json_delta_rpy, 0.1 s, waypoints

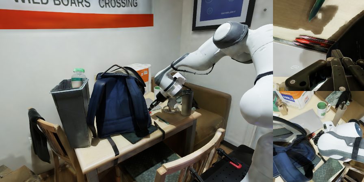R 718 -79 72, 48 39 -79, -45 88 16, 3. Camera -61 516 588, 80 -49 -35, -54 -84 -4

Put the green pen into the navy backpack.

{"arm": {"position": {"x": -76.3, "y": -27.9, "z": -0.2}, "rotation": {"roll": -9.1, "pitch": 8.1, "yaw": -15.7}, "grip": 0.35}}
